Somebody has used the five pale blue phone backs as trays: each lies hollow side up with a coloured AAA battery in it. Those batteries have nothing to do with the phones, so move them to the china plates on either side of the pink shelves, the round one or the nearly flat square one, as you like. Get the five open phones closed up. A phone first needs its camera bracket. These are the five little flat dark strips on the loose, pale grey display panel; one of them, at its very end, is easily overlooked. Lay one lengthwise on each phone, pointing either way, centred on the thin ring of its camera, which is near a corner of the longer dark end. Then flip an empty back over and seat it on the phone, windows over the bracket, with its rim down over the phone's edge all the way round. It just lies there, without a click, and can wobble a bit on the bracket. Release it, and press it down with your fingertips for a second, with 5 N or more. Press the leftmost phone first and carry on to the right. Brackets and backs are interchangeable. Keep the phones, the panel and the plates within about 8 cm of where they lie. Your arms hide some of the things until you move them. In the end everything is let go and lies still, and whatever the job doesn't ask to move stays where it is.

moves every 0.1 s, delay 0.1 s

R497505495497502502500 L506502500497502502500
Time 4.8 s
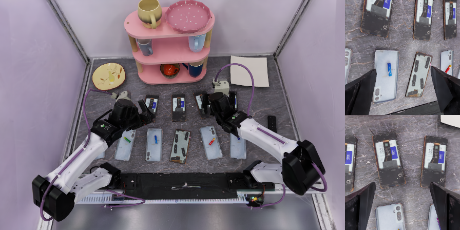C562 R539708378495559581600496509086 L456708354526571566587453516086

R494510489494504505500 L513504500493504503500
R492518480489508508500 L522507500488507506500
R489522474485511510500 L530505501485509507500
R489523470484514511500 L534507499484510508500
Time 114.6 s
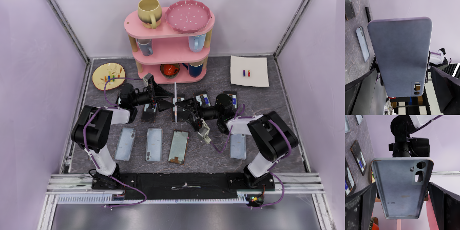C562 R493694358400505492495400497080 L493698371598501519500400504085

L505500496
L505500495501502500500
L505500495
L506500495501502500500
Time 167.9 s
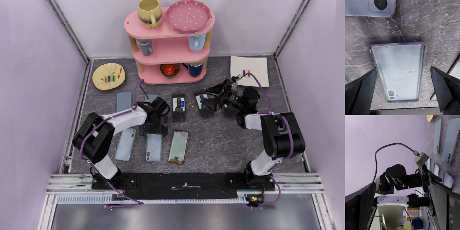C562 R522692380411495544497600505085 L462740348500599516600500504085

L498496499
L498496499
L498495500
L500494501
L501495501
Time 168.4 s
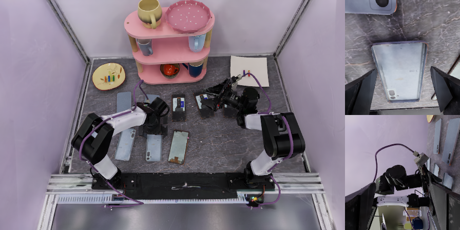C562 R522692380411495544497600505085 L462740347500598517600499504085

hold
hold
hold
hold
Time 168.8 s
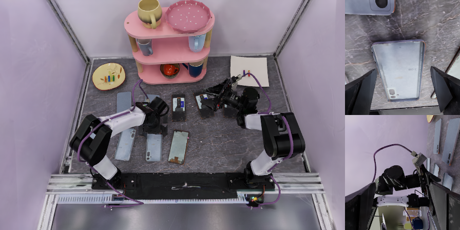C562 R522692380411495544497600505085 L462739348501598518600499503085

L499502499499501501500
L498503499499503501500
L498504499499503502500
L498505498498502502500
L498507498498501502500
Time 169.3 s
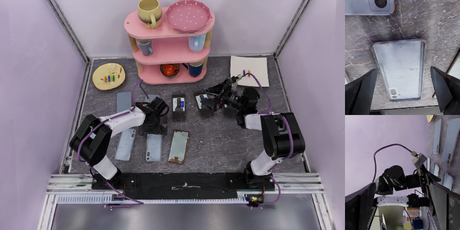C562 R522692380411495544497600505085 L461739348501598518600499500085

L498510497497500502500
L497512496496500503500
L497514496495500504500
L497514496495500504500
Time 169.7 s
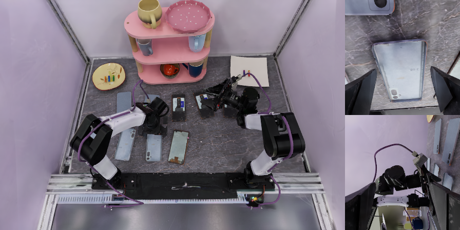C562 R522692380411495544497600505085 L461740347500599517600500500085

L497512497496500503500
L498508498497500502500
L499506498
L499506498
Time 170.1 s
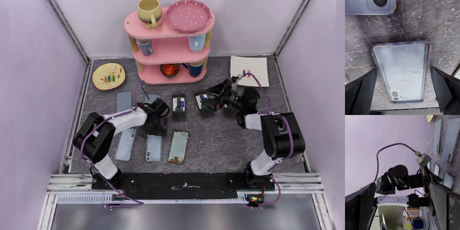C562 R522692380411495544497600505085 L460742347498599515600502500085

L499506499
L499506499
L499505499
L500502500
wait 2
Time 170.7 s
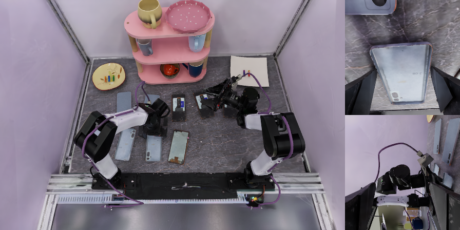C562 R522692380411495544497600505085 L460743346497599513600503500085

R499500500 L500500500500500500483
R498500500500499500500 L500500500500500500483
R496499501500497500500 L500500501500500500487
R494499501500496500500 L500500500500500500488
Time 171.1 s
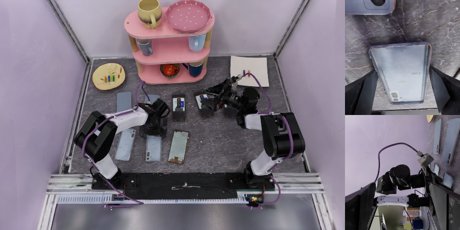C562 R522691380411495544497600505085 L460743346498599513600502499081

R493499502500496500500 L500486501500499498488
R491501501499495500500 L501472501500498496490
R490503500498494500500 L506459505502496489490
R490503500498494500500 L510449509504493481490
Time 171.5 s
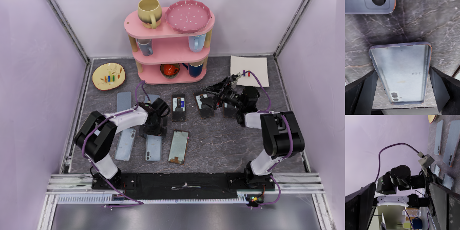C562 R522690382410494543496600506085 L461740347499599512600501500081

R489503499498493500500 L519455515505490476490
R488504498498493500500 L527466519505489474490
R488504497498493500500 L535477523504489473490
R487504497497493500500 L540481527505489471490
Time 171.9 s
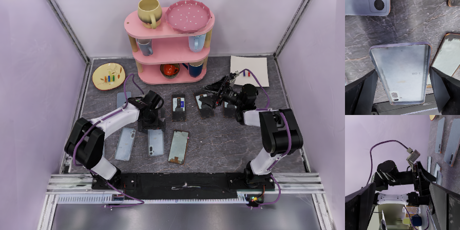C562 R520690382408494540496600507085 L466732350517597517598481509081

R487503497498493500500 L542479533506489469490
R487502498498493500500 L543478536507490468490
R488503498497493500500 L542478536506491468490
R488504497497493500500 L541476535506492468490
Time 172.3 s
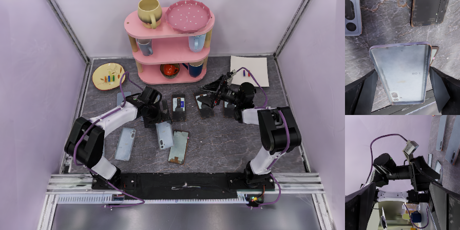C562 R518690382407493536496600507085 L477730359539589524589457517081

R487505497497493500500 L539473533505493467490
R487505496497493500500 L537470532505495466490
R486505496497494500500 L534467531505496466490
R487504496497494500500 L532464529506498465490
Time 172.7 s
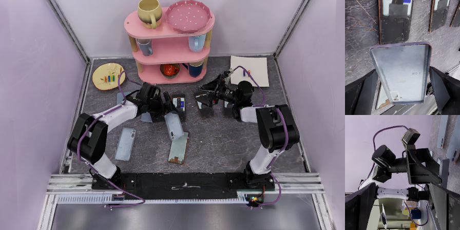C562 R516690382405493532495600507085 L487726368558575531573435521081

R486504496497494500500 L529460526506500465490
R485504496497494500500 L527456524507502465490
R485504494497494500500 L523452520508505465490
R485504493497495499500 L520450516508507466490
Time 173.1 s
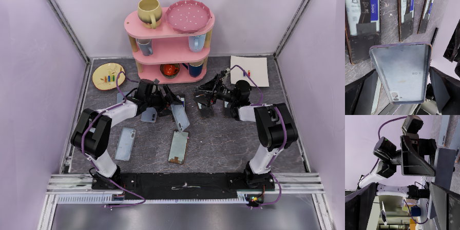C562 R513690381404493528495600507085 L495720376576556534552417521081

R486504492497496499500 L514449510509510466490
R486503492497497500500 L510448505509512467490
R486503492497498500500 L505449497510515469490
R487502492 L501451492510516472490
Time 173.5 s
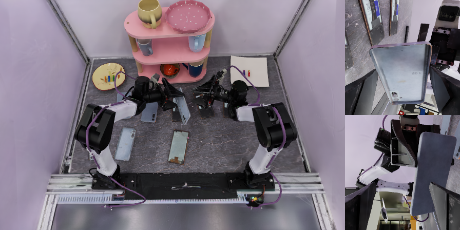C562 R510691379403494525495600506085 L499712381590531532528405515081

R490502494 L500458489510514478490
R492502495 L498463486509514481490
R493502495 L496469484509513484490
R493502494 L495475485508512487490
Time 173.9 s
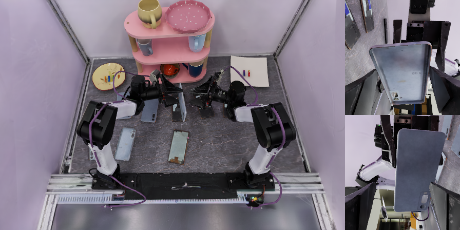C562 R508691378403494524495600506085 L500704380596513523511401508081

R494502494 L498481487507509491490
R495503494 L502484489506507493490
R495502494 L505486490505506495490
R495503494 L505488491504505496490
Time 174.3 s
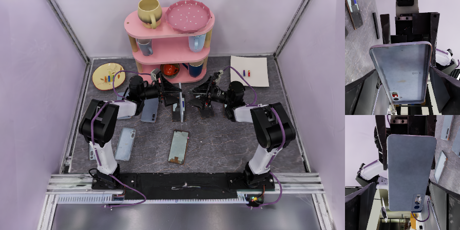C562 R507691378403494524495600506085 L500701379598506518505400504081

R495502493 L506490493503504497490
R496503493 L507489494504503497490
R497503494 L507489494504503497490
R497502494 L506488495504503497490
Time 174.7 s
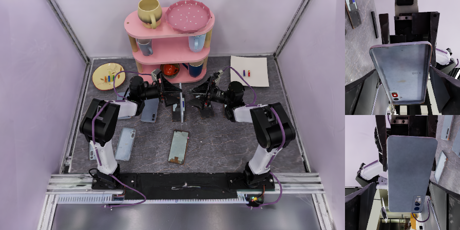C562 R507691378403494524495600506085 L501702378598506517505400505081

R497502494 L503487496505502497490
R497501495 L502487497505502497490
R498499497 L502487497505502498490
R500497499 L502488497505502498490
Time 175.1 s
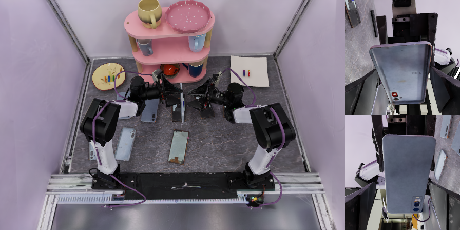C562 R506692377403494524495600504085 L501701378598505517505400505081

R500498499 L502488497504502498490
L502489497504502498490
L502491497503501498490
L501493498
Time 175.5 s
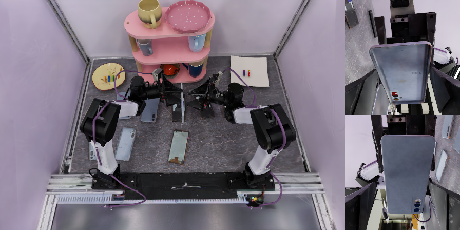C562 R506691377403494525495600504085 L502700378599504516503400502081

L500496499
L499497499
L499498499
L499498500
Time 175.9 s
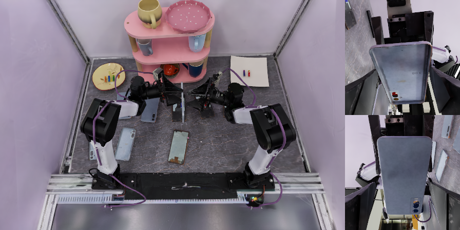C562 R506691377403494525495600504085 L502699377599503515502400501081

hold
hold
hold
hold
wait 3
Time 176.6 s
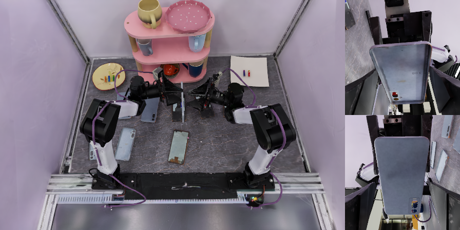C562 R506691376403494525495600504085 L502698377599502515502400501081

L499502500
R495501496500498500500
R492501493501497499500
R489501491501496499500
R492501494501497499500 L500502500
R494500495501498500500
R495500496501498500500
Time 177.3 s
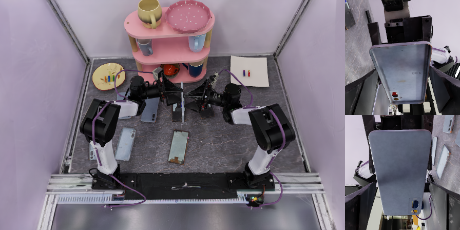C562 R503691374402495521495600503085 L502698377599502515502400501081

R496499496
R495499496502498500500
R495499496
R495499495502498500500
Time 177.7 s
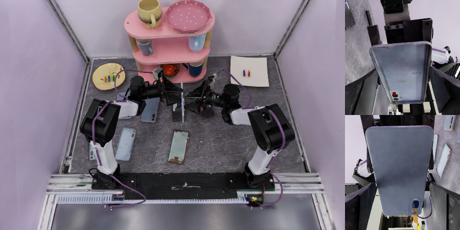C562 R501691372402495519495600503085 L502698377599502515502400501081

R495499495
R497499497
hold
hold
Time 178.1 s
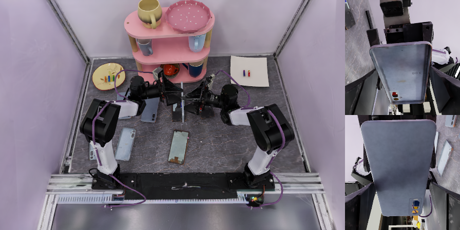C562 R500692371402495517495600502085 L502698377599502515502400501081

R501499501
R501499501
hold
R501498501
R500498501
R501498501
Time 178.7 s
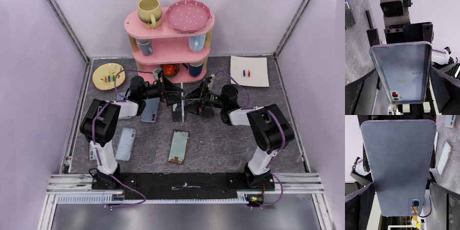C562 R500692371402495517495600503085 L502698377599502515502400501081

R500498501
R500498501
hold
hold
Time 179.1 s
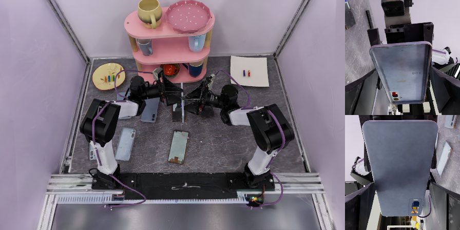C562 R500692371402494517495600504085 L502698377599503515502400501081

hold
R500499501500499500482
R500499500500499500482
R500499500500499500487
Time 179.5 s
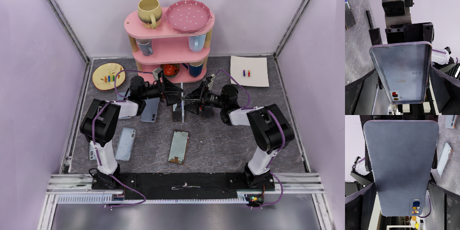C562 R500691371402494517495600504080 L502699377599503515502400501081

R499499500500499500488
R499500500500499500488
R500499500500499500488
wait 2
L500500500500500500514
L500500500500500500506
L500500500500500500505
